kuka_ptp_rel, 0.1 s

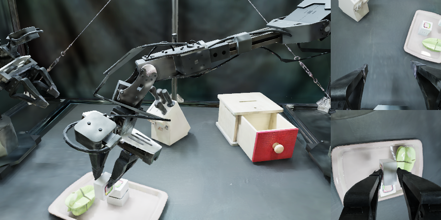R joints 16 36 -23 4 53 -56, -179 106 97, -18 37 -91, 36 89 29, 21. L joints -6 -77 68 12 50 -16, 16 291 182, 6 -76 -65, -100 -9 1, 69. Camera -583 -35 416, 92 6 -40, 7 -100 0

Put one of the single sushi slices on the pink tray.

R: PTP_REL {A1 0.01, A2 0.44, A3 0.08, A4 0.15, A5 -0.44, A6 -0.11}
R: GRIP(7.5)
